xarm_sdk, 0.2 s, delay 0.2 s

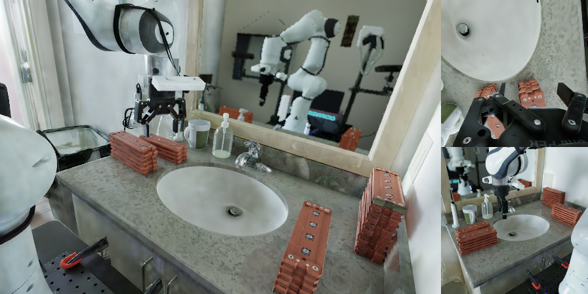R 432 95 154, 0 -2 -100, -95 33 0, 88. Camera -44 -374 401, 81 45 -38, 52 -85 11
arm.set_servo_cartesian([432.0, 95.4, 154.3, -179.8, -0.9, -109.0])
arm.set_gripper_position(850)

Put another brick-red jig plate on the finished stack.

arm.set_servo_cartesian([441.2, 218.4, 115.2, -180.1, -0.3, -96.1])
